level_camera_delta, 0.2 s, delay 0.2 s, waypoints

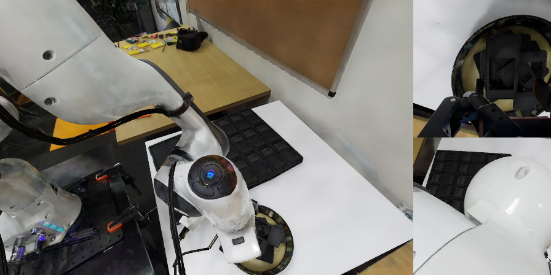R 46 580 189, 18 98 8, 58 -17 80, 63. Camera 696, -7 71 70, 100 10 0

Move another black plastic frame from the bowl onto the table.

R501503501500500501501
